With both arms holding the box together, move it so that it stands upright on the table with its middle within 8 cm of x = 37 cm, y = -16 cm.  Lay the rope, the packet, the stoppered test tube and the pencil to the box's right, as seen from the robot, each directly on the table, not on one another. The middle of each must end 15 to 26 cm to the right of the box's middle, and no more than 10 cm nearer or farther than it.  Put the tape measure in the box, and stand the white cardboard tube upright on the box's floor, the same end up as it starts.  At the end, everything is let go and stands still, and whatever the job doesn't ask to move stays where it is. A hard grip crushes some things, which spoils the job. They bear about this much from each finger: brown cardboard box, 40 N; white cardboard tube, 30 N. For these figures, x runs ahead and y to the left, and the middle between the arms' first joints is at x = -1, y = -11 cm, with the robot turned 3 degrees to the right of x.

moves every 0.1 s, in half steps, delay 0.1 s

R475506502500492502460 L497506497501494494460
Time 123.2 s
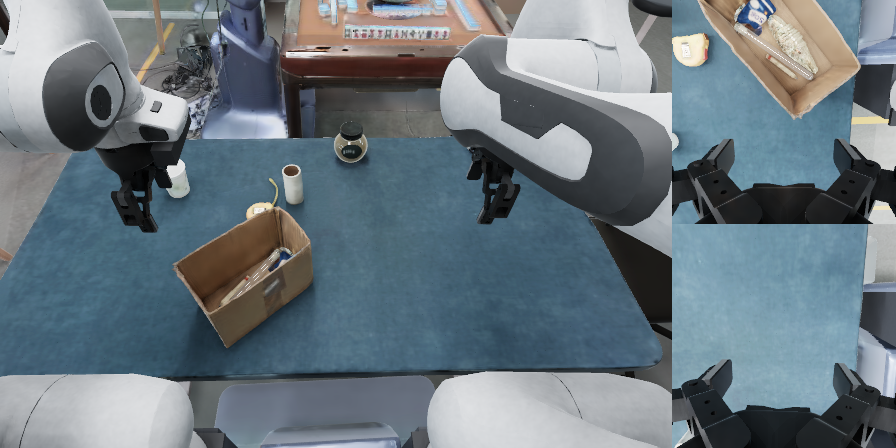C552 R558617354499600505497505400085e557537233 L430621351498600501501501400085e432537231

R448514504497484505460 L495512495503488488460
R426520507496478507460 L492518492506484485460
R429520512496478507463 L492518492506484485463
R434516511496480507472 L493518494505486487471
R432516508496480507482 L493518494505486487480
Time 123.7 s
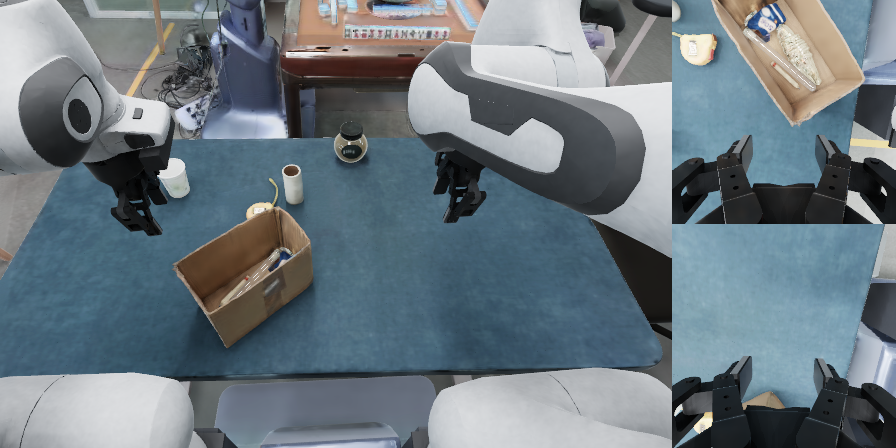C552 R544621355494600501513502401048e559535237 L428625350508600505513504401050e432539229

R430516508496478507492 L495520495506484485489
R430516508496478507500 L494518492506484485500
R430516510496480507500 L493520494506484485500
R430518510496480507500 L495520495504484484500
R432518508497478505500 L495520495504484484500
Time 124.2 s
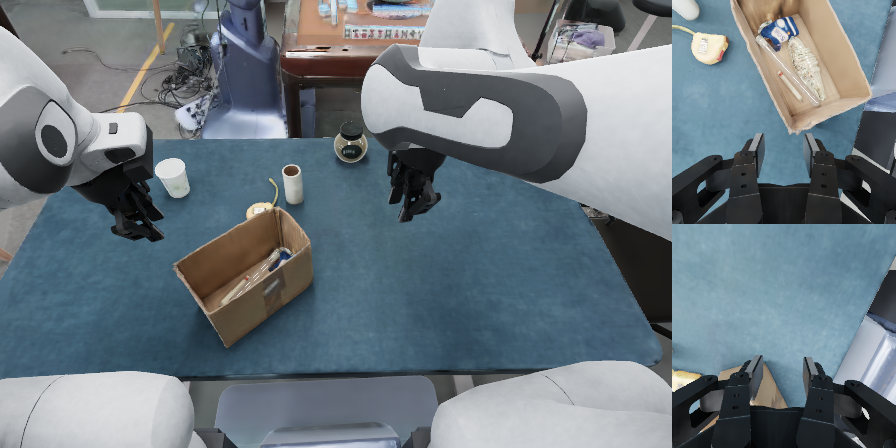C552 R526625357488599496533500405035e561532246 L427629348520597511528505404035e432541226

R432518508497478505500 L493520494506484485500
R430518510496480507500 L495520497506484485500
R430520508494480507500 L495524495506484485500
R432524508496480507500 L497524497506484485500
R431524506496480507500 L497524497506484485500
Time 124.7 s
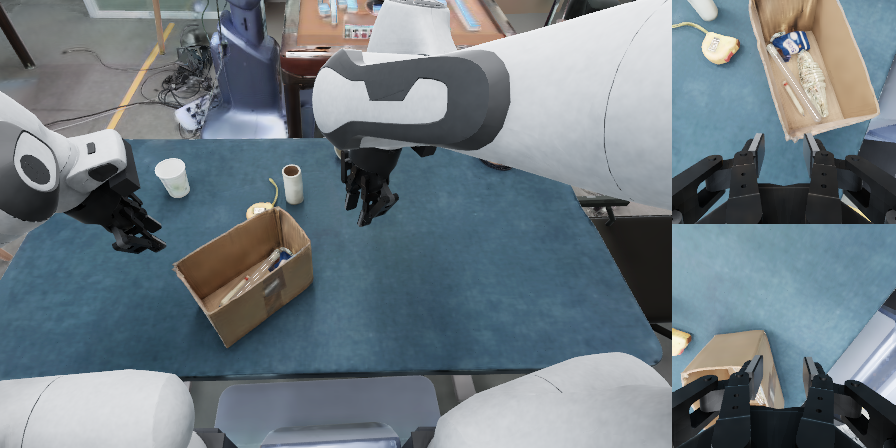C552 R508631358485598490551499414035e558529259 L425635347531593519543504410035e431542223

R433526504496480507500 L497526495506486485500
R439532504497482505500 L498528500505486487500
R447534506497486505500 L502530500505486487500
R458534502497490503500 L502526500505488489500
R467524502499492504500 L501522502504492491500
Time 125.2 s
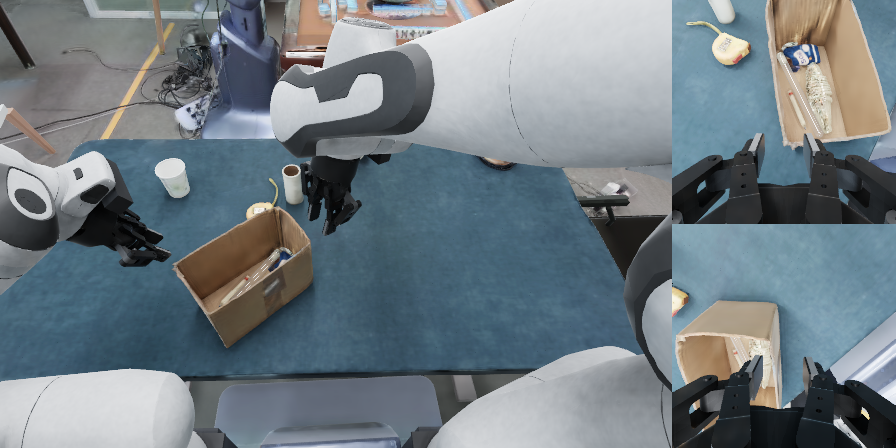C552 R493638359482597484564499423035e554529270 L425642347539588528555502417035e430542223

R477514501500494502500 L501512504501496496500e503492513
R486514499 L503514505501496496500e502488519
R490518500 L505516505
R490520500500498502500 L503518505500498498500
R488516497 L503516503500498498500
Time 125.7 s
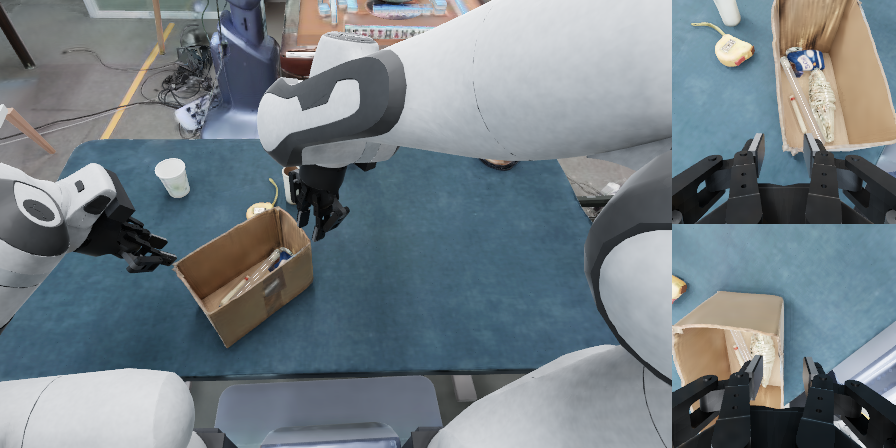C552 R489643359481597483567499425035e551529275 L426646347541586531559501419035e431541226

R490512498 L503512505e536484531
R492514500 L501512502500496498500
R492516500500498500500 L503512503
R492514500 L503508505
R494506499 L501506502
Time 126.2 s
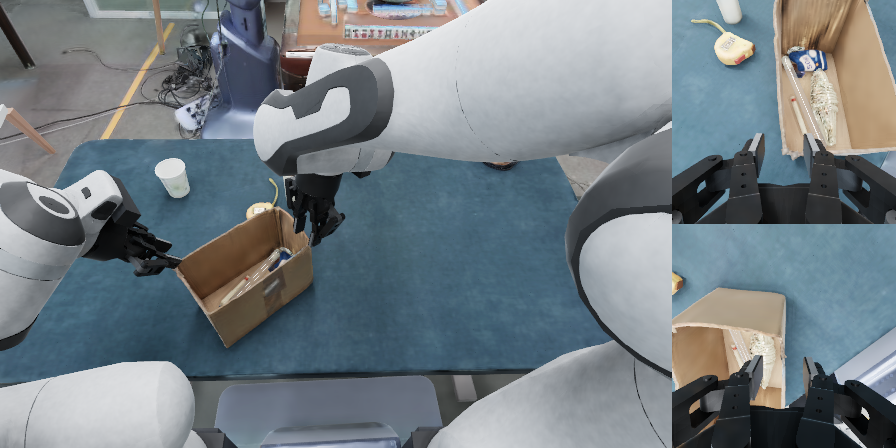C552 R487646358481597482568500426035e550529277 L427649348542585532560500420035e437537232

hold
hold
hold
hold
R495516497 L507514506
R491532494 L514530512
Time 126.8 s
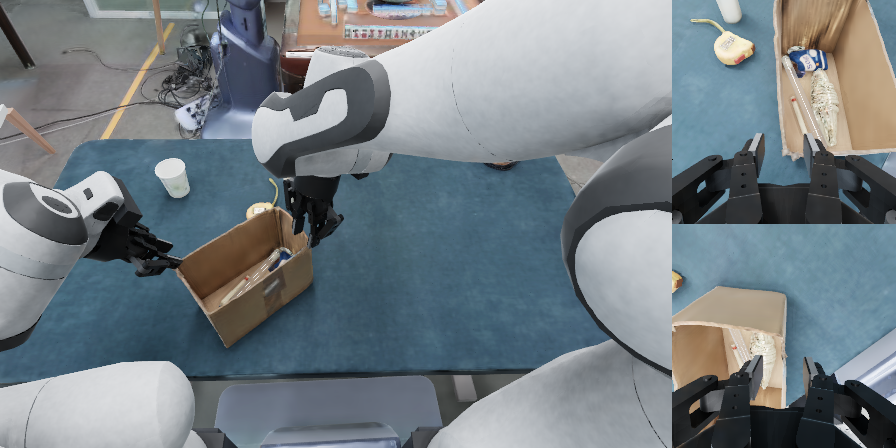C552 R486647358481597482568500427035e550529278 L427649348542585532561500420035e437537234

R489544493 L517538514
R491536496 L517530514
R492524498 L513520513
R495514497500502502500 L506514508
R495516497 L505514505
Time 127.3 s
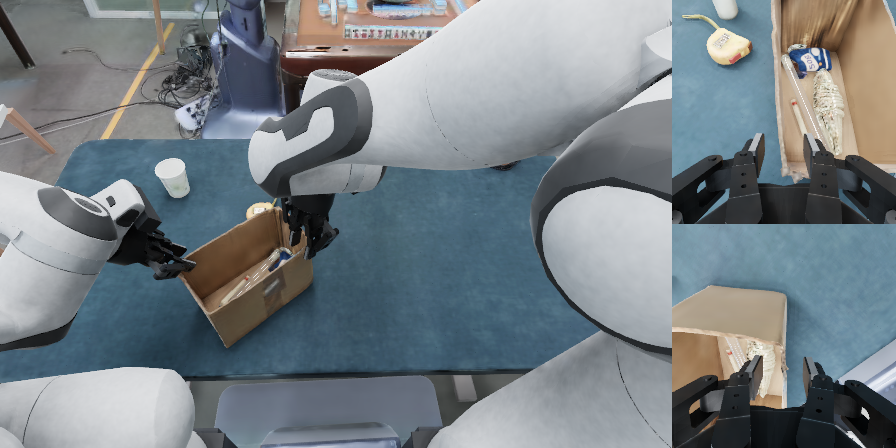C552 R485655357481597482568500426035e547530282 L431657351542585532560500420035e433533243

R497516497 L505510505
R494516499 L507512506e502494525
R494514499 L506512508e504492528
R497514497 L506512508
R497512497 L505510505
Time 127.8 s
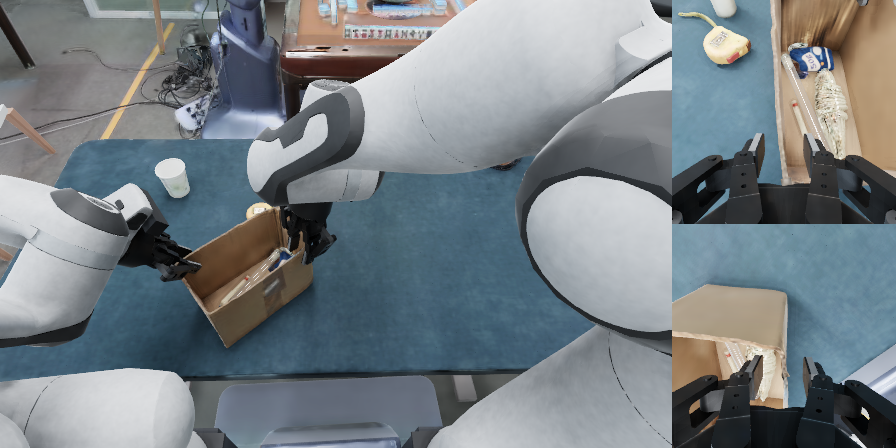C552 R484658356481596482567500426035e546530284 L432660352542585532560500420035e432531248

R496508499 L503506503
hold
hold
hold
hold
R500500500500500500465 L500500500500500498465
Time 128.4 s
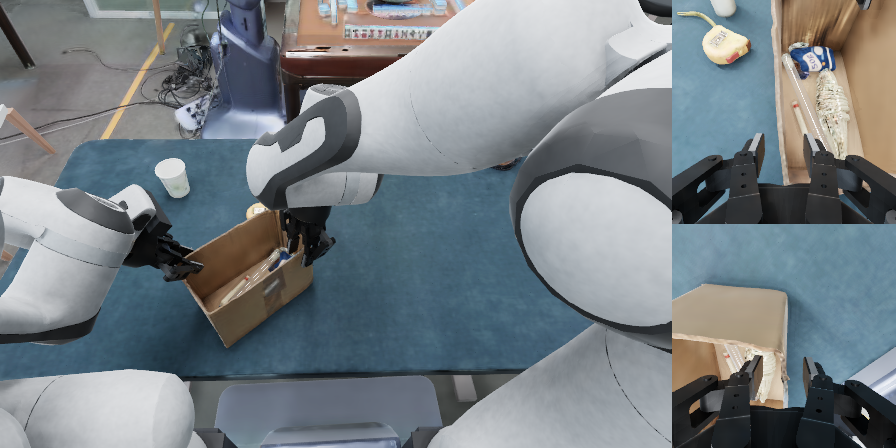C552 R483660356480596482567500426035e546531284 L432661353542585532561500420035e432530251

R500500500500500500465 L500500500500500498465
R500500500500500500468 L500500500500500500469
R500500500500500500478 L500498500500500500478
R500500500500500500488 L500498500500500500487
R500500500500500500495 L500498500500500500494
